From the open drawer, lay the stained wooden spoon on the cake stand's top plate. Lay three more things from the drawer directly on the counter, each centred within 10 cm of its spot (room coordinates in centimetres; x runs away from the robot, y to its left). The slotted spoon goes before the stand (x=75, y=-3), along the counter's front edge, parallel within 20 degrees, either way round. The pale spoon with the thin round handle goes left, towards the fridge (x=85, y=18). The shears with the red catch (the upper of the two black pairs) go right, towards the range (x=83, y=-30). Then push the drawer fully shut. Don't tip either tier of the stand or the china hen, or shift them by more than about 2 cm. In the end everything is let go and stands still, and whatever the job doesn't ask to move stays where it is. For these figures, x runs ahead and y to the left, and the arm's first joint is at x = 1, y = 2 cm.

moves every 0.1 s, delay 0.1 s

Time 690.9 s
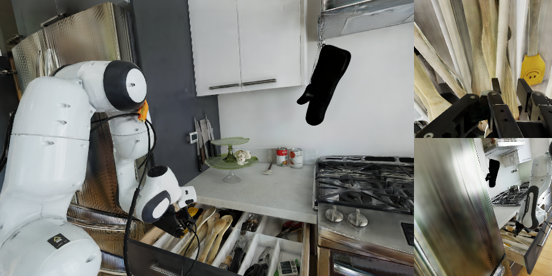C511 R475635447516590541417490555023e447491366

R503520510
R501514509
R501511507
R502509506
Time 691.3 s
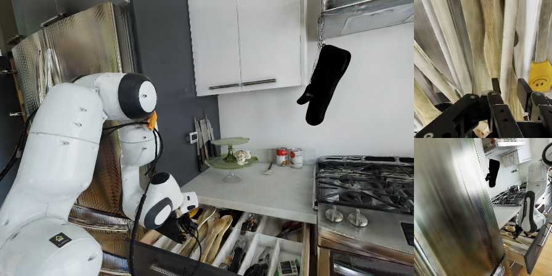C511 R476641449517590541418490556023e450496372

R502508506
R502508505
R501508505
R501508505
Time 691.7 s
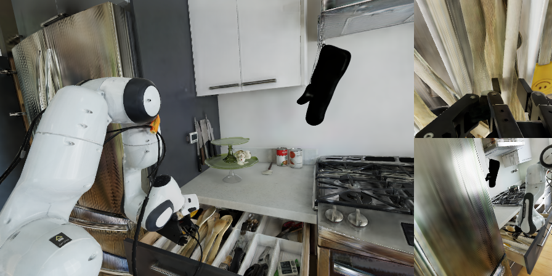C511 R476644450517590541418490556023e452498375

R500506505
R500503504
R499502503
R499502503
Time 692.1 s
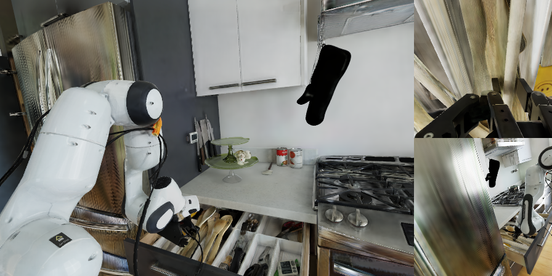C511 R477645451518589541418490556023e452499376

R499502503
R499502503
R499502503
R499502502
R499502502
R499502502500499501477
R499502502500499501477
R498502501500499501480
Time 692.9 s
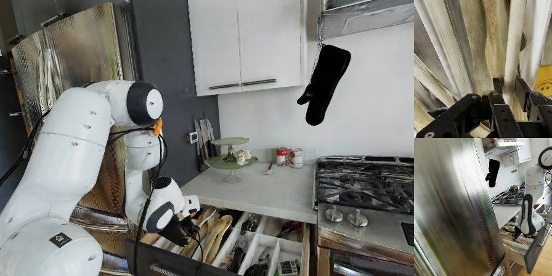C511 R477645451518589541418490556017e452499376

R497502501499499501487
R497502500499499501488
R497502500499499501488
R497502500
R497502500
R497502500
R497502500
R497498500
R496493499498499502490
R493481493494498506490
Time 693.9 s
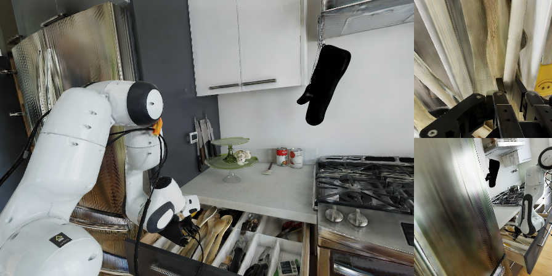C511 R477645451518589542418490556013e452499376

R490469487489498509490
R485461476486497511490
R482453467486497511490
R477453459488498510490
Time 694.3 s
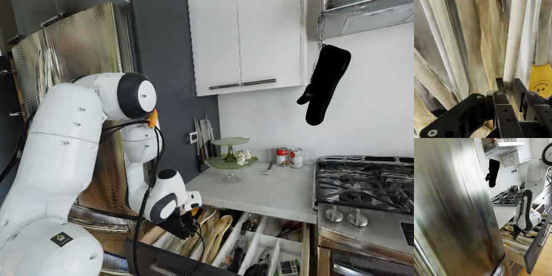C511 R476642450510594534417489555013e449494370

R474455453489499508490
R478452455492500505490
R481448461495500503490
R486446469
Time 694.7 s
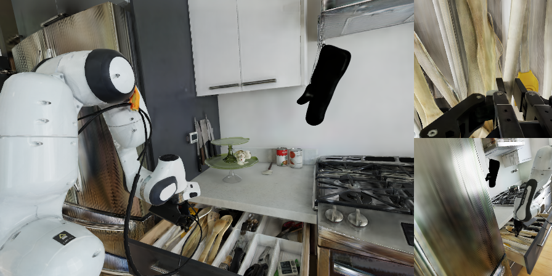C511 R471631444503597525417488554013e442486358

R490446474499502500490
R493450477
R494455479500503498490
R494463478499503498490
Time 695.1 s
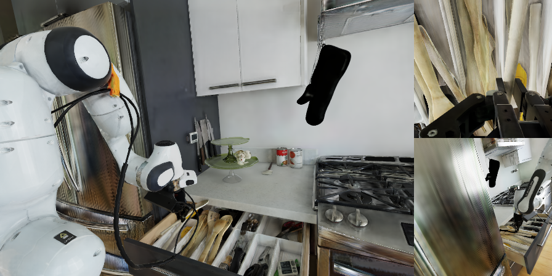C511 R469618442502597525416488553013e436481345

R495470478499503499490
R496477479498503499490
R497482480498503499490
R498488480498502499490
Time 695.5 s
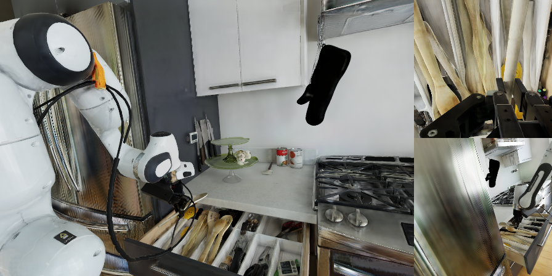C511 R468610441504596526416489554013e433479338

R498492481498502500490
R498494481498502500490
R498494481498502500490
R498494482498502500490
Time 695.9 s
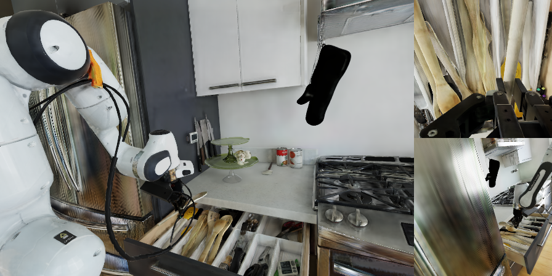C511 R468609441504596526416489554013e432479337

R498494482498502500490
R499493485
R500493490
R501494494
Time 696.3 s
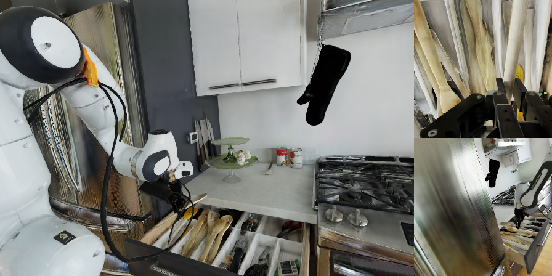C511 R468609437504597524417489555013e431479334

R500496498
hold
R499501503
R500502503
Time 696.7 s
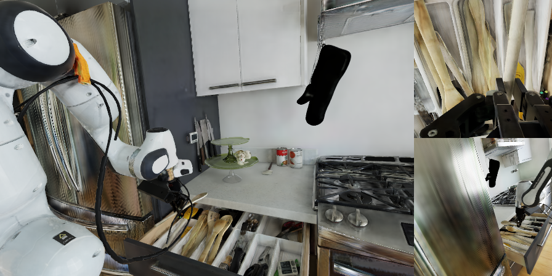C511 R468607436505597525417490556013e430478331

R500503503
R501503503
R501503503
R501503503
R501502503
R501502503
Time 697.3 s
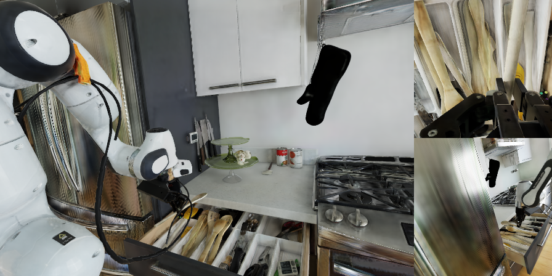C511 R467608436504597524417490556013e430478331

R501501504
R501500504
R501499504
R501499503
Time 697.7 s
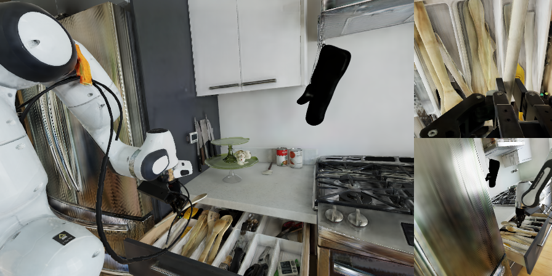C511 R467608436504597524417490556013e430478332

R501499502
hold
hold
hold
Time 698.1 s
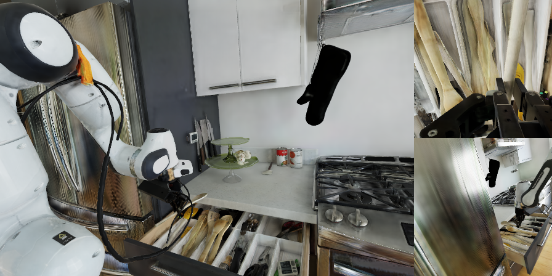C511 R468608436504597524417490556013e430478333

hold
R498499514501500501490
R496497527502499502490
R493496540503498504490
R490497548504497506490
R489498553504497508490
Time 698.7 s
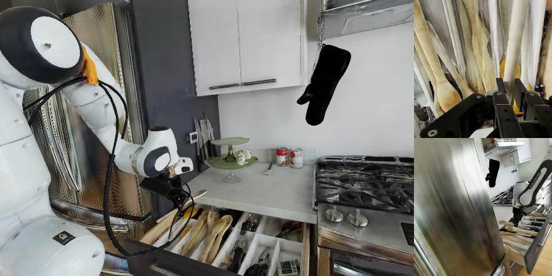C511 R467606443504596526417488555013e432479336

R489499554504496508490
R491499554503496509490
R492499553503496509490
R493499553502496509490
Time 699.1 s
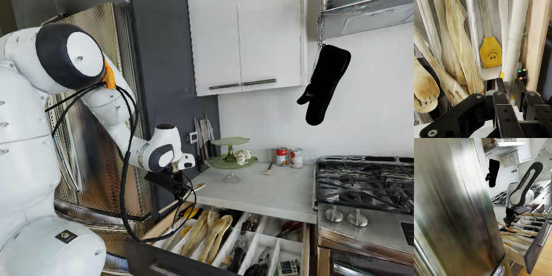C511 R466605458498595531417481552013e435481345

R494499553502495509490
R496499553502495508490
R498499554502496508490
R501499553502496507490
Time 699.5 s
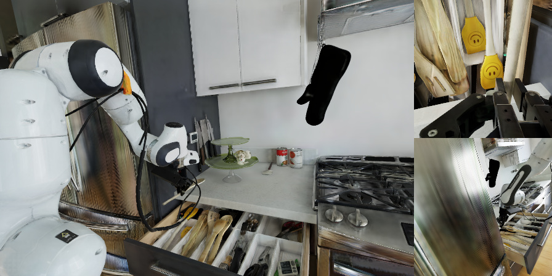C511 R466604472492594534417475549013e440484355

R504499553502497507490
R507499552501497506490
R510499552501497505490
R512501551500497505490
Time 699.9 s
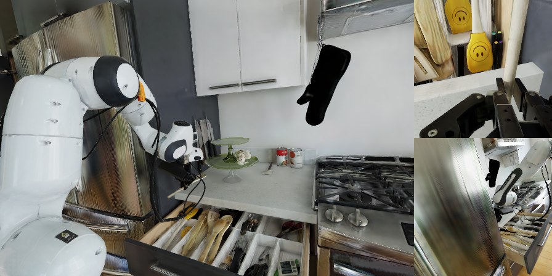C511 R468603487488593536417471548013e444489364

R514503550500497504490
R513510547499497503490
R512515542499497502490
R508516532498497501490
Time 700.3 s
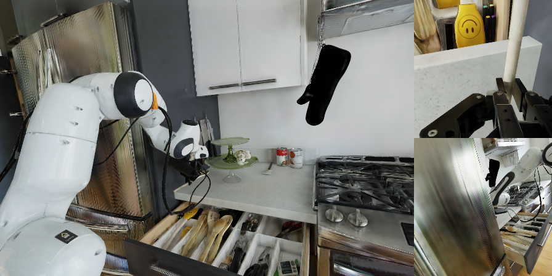C511 R472604500485592537418468547013e448496373

R505518525498498501490
R503516520498498501490
R501514516
R500510512
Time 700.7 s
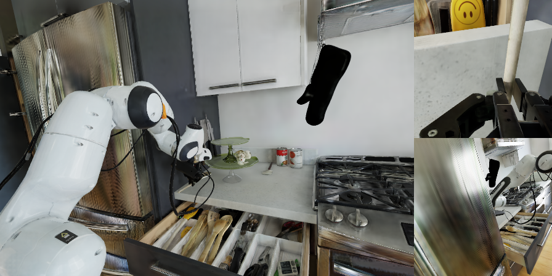C511 R475609508484591537418467546013e451503380

R499508510
R498507508498498500490
R497506507498498500490
R497507507498498500490
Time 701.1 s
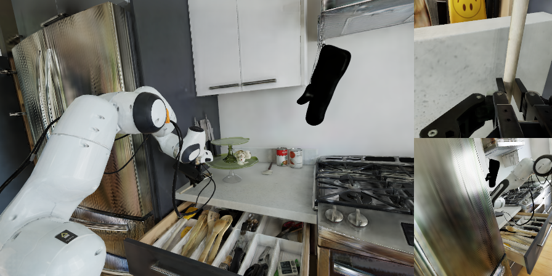C511 R476612511484591537418466546013e452506383

R496505505498498500490
R496505505498498500490
R496505505498498500490
R495504504498498500490
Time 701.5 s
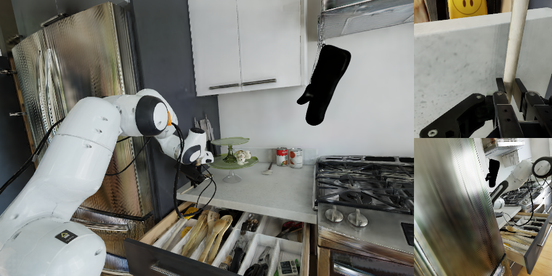C511 R477613512484591538418466546013e453508384

R495503503498498500490
R494501501497498500490
R494500501497498500490
R494500500498498500490
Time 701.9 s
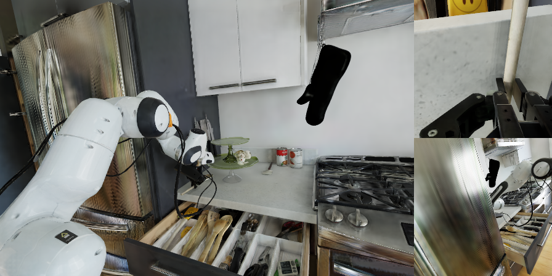C511 R477614513483591537418466546013e453509385

R494500500498498500490
R495500500
R497500500
hold
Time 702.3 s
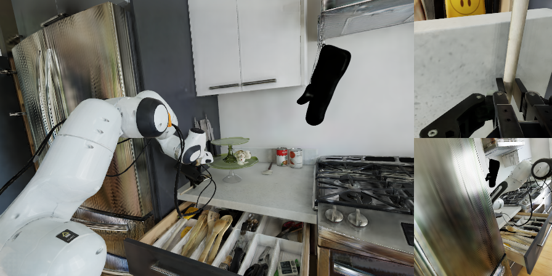C511 R476614513483592536417467545013e453509386

hold
hold
hold
hold
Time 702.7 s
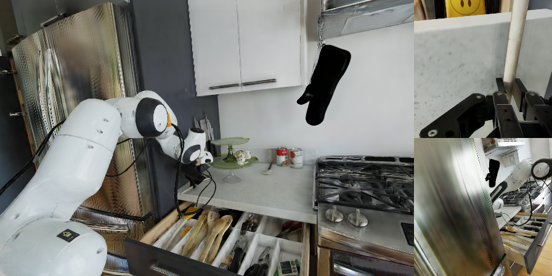C511 R476614513483592535417467545013e452509386

hold
hold
R500500500500500500516
R500500500500500500516
R500500500500500500516
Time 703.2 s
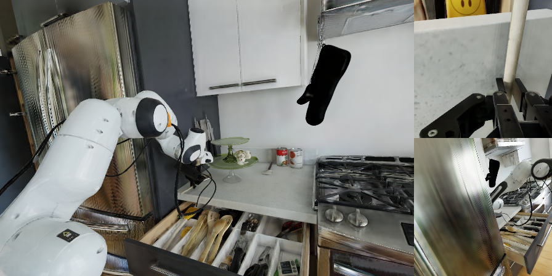C511 R476614513483592535417467545017e452509386

R499500499500500500507
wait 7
R499489491
R499479484
R499471471
